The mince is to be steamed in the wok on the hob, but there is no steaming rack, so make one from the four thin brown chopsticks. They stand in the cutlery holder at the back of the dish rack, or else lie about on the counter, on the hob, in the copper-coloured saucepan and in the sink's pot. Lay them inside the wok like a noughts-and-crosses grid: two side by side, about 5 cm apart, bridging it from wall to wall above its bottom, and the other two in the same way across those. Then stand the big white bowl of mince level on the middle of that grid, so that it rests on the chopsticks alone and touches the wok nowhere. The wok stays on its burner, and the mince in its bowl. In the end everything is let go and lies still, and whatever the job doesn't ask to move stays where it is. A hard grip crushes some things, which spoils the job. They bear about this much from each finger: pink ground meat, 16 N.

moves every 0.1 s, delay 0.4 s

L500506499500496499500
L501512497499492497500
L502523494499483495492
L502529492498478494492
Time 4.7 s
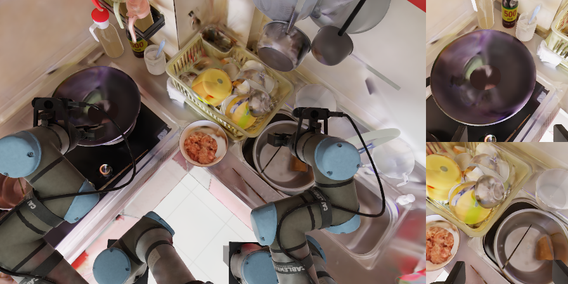C572 R564708323500589546600501497087 L420701325499587550600501500087

L503537490498473492485
L503539490497471491492
L504542489497469490486
L503542490497469491492
L503543489498469491486
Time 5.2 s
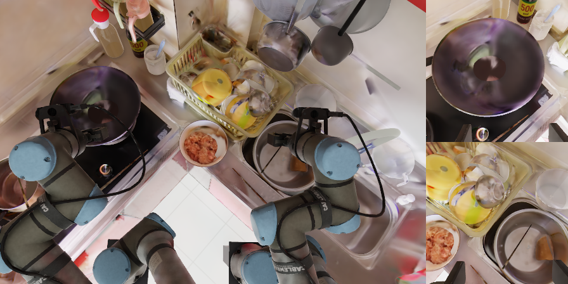C572 R564708323500589546600501497087 L420710323494588548597495522079

L503542489498469491492
L504542489498469490486
L504542489497470490493
L504543489497470491487
L503543489497469491493
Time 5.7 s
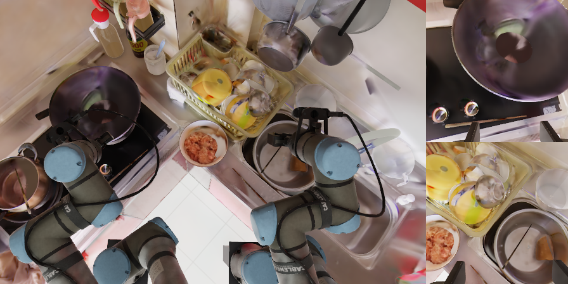C572 R564708323500589546600501497087 L422729318486591539574484565061

L503542489497469491486
L503542489497469490492
L504542489497469491486
L504543490498469491492
L503542492497469491488
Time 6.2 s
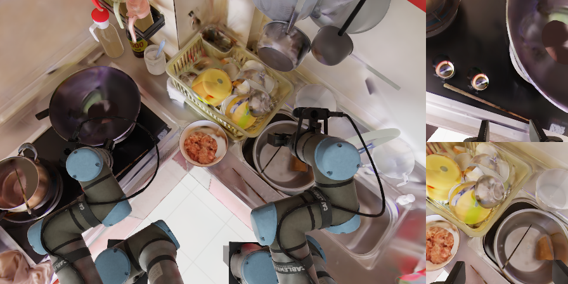C572 R564708323500589546600501497087 L423749313484595527531479593045

L502540494497469490495
L501537498496469490494
L500536500496469490500
L499531503496472491500
L498528505496474492500
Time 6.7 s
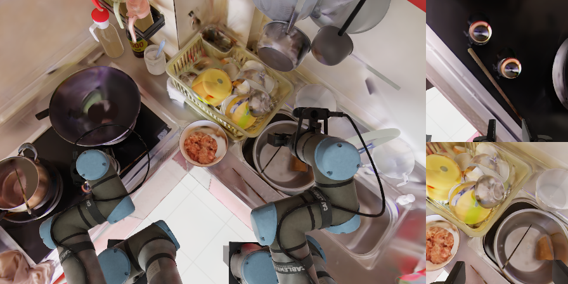C572 R564708323500589546600501497087 L425768308488598515480482596028

L498520505497480494500
L499516504498485496500
L499507502499492498500
L500504501500497499500
hold
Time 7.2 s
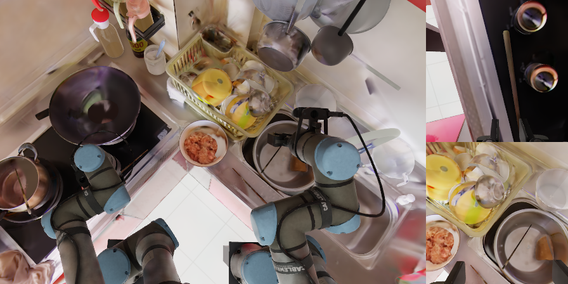C572 R564708323500589546600501498087 L424782309497600506438494578024

hold
hold
hold
L498507507
L496514514
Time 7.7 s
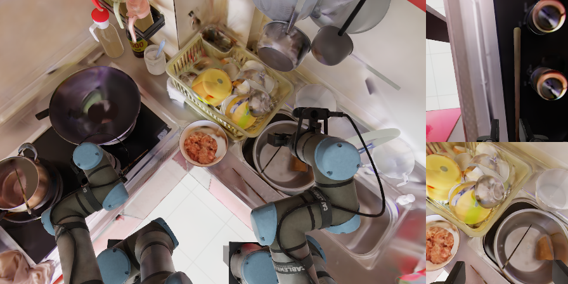C572 R564708323500589546600501498087 L424785310500600504431497572024

L496531515
L497542512
L499542506
L500533503
L501519501
L501512500
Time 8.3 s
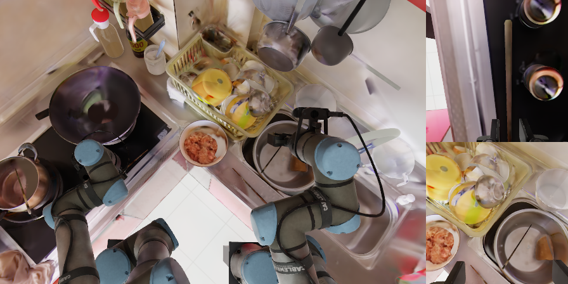C572 R564708323500589546600501498087 L423792314499600505431496572024

L501504500
L500502499
L500501500
hold
hold
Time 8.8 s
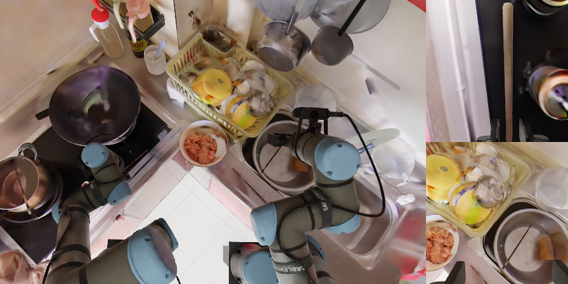C572 R564708323500589546600501498087 L423804315500600505431496572024

hold
L501500500500500500475
L501500500500500500475
L500500500500500500476
L500500500500500500491
L500500500500500500494
L500500500500500500494
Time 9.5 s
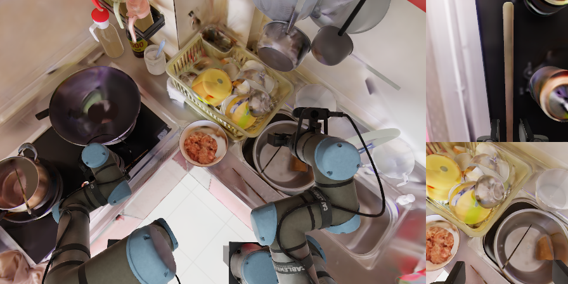C572 R564708323500589546600501498087 L423804315500600504431496572016

L500500500500500500494
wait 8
R500509495498497499492 L504492498
R501519491497495499492 L508483495
R502538481494490498475 L510465491501501500494
R503549476492487497483 L508453488502501501494
R503561470489483495468 L501439485505502501494
R503565468488481495483 L496433484506502502494
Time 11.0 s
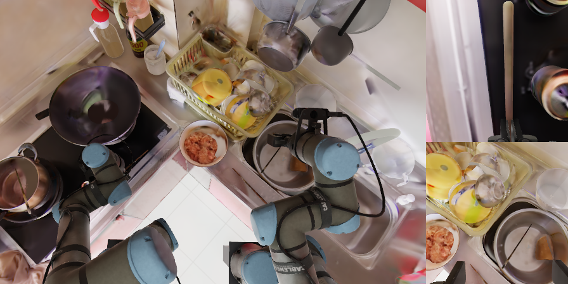C572 R564710322500589545600500499083 L424803315500600504431497572006

R503568465487478495481 L492429484507503501494
R504568465486477495494 L493429484507503502494
R504568466486477494500 L489432498506505501494
R504569466486478494500 L486434513504507501494
R503569466488480495500 L482450539500510500494
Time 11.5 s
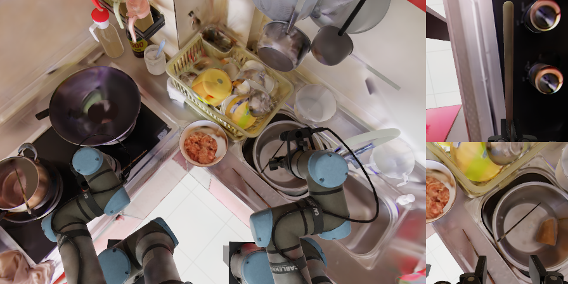C572 R565734310496595531597496524046 L425779308499600510433492573006

R503568466489482496500 L480465553498512500494
R503564468492486497500 L480482565496513500494
R504559470493488497500 L480485567496513500494
R503545478495492498500 L481489569495512499494
R502533484496494499500 L480489569495512499494
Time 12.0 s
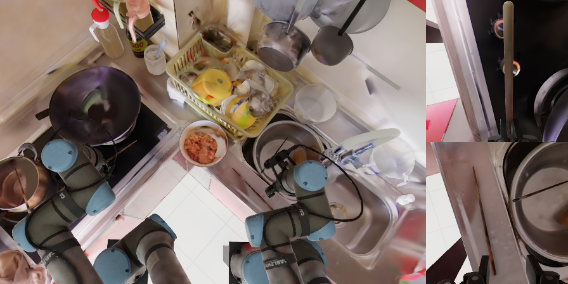C572 R567763296497599510584496554041 L420752311498599517439486578006

R500517493498497499500 L480489568495512499494
R500507496 L480489568495513500494
L482490563495512500494
L484492558495511500494
L488493544497508500494
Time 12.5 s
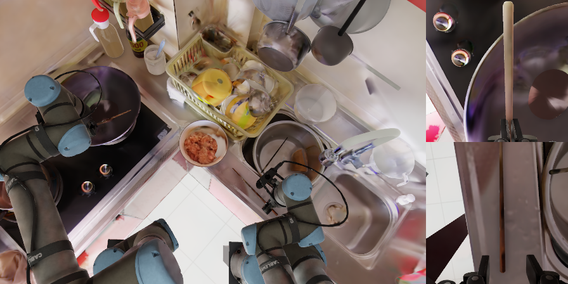C572 R568787284500600499573500568041 L410744345502600509458493590006

L491495533498506500494
L496498516499503500494
L498499507
hold
hold
